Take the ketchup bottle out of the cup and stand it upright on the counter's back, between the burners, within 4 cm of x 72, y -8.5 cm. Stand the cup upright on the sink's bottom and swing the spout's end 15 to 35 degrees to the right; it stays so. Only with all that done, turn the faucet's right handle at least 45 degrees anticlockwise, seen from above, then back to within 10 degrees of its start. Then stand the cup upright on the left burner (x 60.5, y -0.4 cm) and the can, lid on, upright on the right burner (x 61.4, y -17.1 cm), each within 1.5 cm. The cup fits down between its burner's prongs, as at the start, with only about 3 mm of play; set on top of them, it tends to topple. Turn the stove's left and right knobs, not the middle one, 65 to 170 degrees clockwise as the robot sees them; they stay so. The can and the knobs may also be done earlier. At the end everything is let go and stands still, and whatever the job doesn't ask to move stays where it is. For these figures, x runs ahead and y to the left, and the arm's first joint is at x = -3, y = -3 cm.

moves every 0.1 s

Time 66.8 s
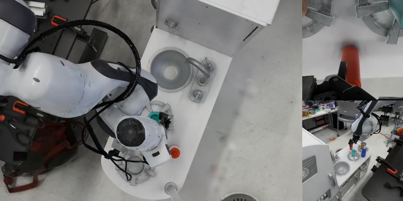C585 R510803250527596497533493594083e426658286

R471481536498487498500
R478481528499489498500
R481482523499490498505
R484482519499491498505
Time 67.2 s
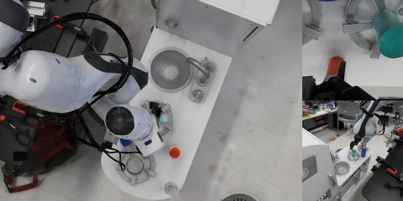C585 R505802257528596499526494596086e425653285

R485483518498492498500
R487484517498492498500
R489485516498492498500
R490485515499493498500
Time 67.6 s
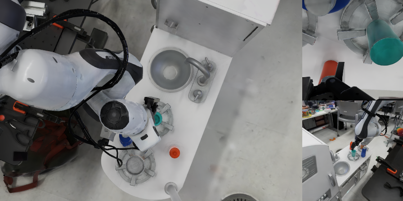C585 R502802261528596499523494597087e425651285

R491485514499493498500
R491485513499493497500
R493485511499493497500
R494486509499494497500
